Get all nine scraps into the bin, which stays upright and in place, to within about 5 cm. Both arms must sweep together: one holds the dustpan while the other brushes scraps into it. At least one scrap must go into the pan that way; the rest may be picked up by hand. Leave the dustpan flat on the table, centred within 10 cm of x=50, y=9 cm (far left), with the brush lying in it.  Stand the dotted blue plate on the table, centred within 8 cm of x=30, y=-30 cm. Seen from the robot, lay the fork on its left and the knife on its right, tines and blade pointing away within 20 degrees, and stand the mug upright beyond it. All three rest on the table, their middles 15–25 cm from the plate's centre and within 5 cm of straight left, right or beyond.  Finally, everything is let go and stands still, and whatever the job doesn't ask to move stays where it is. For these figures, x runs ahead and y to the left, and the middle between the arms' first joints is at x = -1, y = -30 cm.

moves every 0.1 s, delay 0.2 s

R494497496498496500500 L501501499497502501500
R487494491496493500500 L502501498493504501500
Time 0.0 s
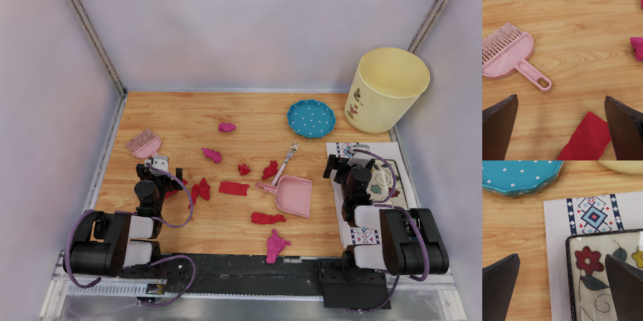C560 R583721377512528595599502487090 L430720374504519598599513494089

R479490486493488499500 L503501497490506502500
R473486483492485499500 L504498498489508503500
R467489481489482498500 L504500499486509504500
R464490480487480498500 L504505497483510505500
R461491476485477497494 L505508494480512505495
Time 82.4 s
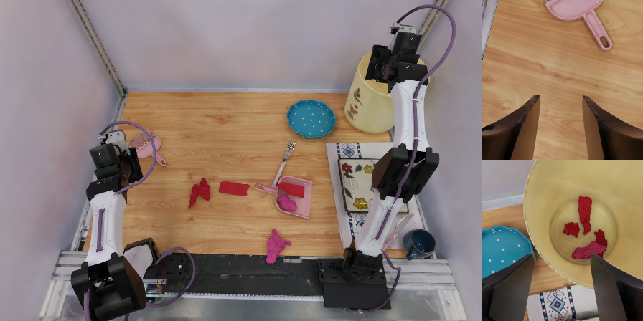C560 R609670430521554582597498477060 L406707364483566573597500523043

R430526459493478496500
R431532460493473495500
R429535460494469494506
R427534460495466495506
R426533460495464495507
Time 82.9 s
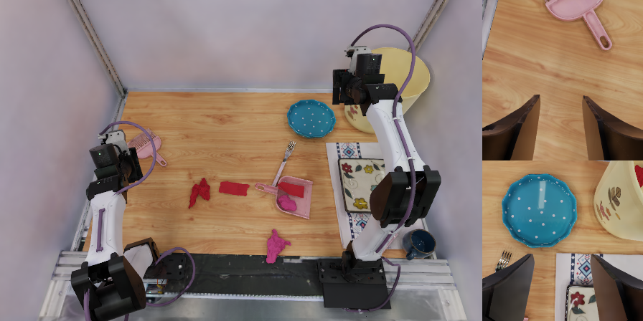C560 R579676412504562579600494500060 L406707364483566573597500523043

R425533460495464495500
R425535459495464495500
R425538458494464496500
R425538457493464496500
R426538457493464496500
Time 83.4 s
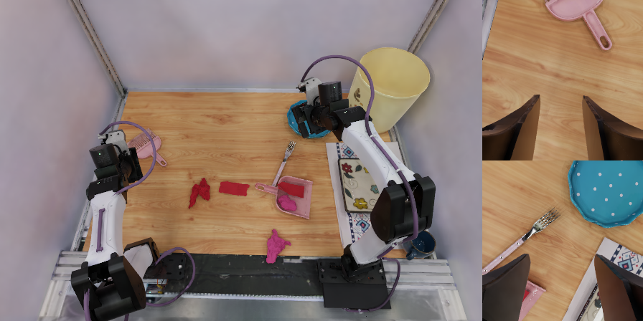C560 R548694394476572564588489546068 L406707364483566573597500523043

R426540456492464496506
R426547455490464495506
R429553454488465494506
R432552454488466494500
R438545458489469495500
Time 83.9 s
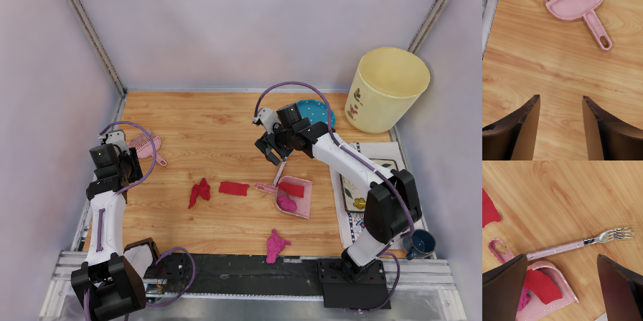C560 R522705379458578546562488577074 L406707364483566573597500523043

R442536462490471497500
R448526470492475498500
R455521472492478499500
R472514479493485499500
R486509484494491499500
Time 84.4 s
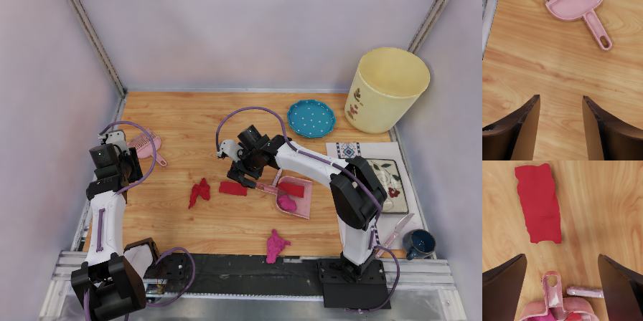C560 R499723365453586518528495596075 L406707364483566573597500523043

R496504490495496499500
R498501493496497500500
R498501494495498500500
R499501494495498500500
R498501494496498500500
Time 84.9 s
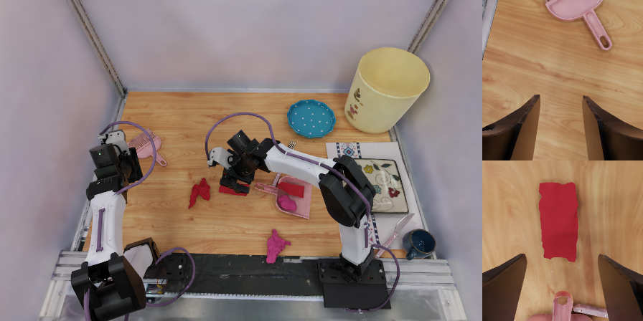C560 R492726361452587511517497599075 L406707364483566573597500523043

R499503495497499499500
R500504496
R501502499
hold
hold
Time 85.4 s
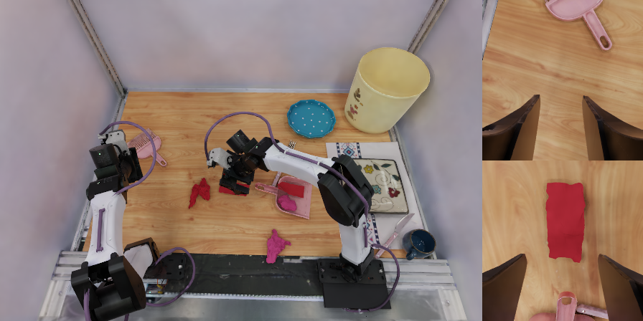C560 R491727359452588507515500599075 L406707364483566573597500523043

R499498501
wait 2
R494508503
R488517504
R483526506
R479531507
R482526505
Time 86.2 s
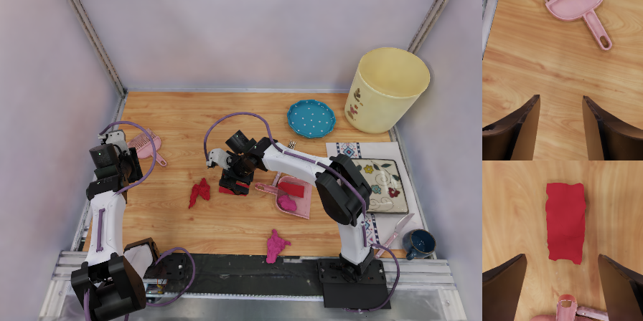C560 R491729360453588506515501599075 L406707364483566573597500523043

R486518505502501503500
R491511506503501503500
R494509506503502503500
R497513503
R499516501
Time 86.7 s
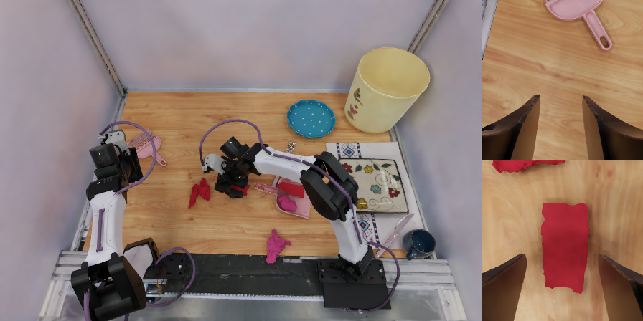C560 R486737361453588506514501599075 L406707364483566573597500523043

R502519499500501500495
R503520498500501499495
R504518497499501499491
R503514498500501499491
R503511498500501499491
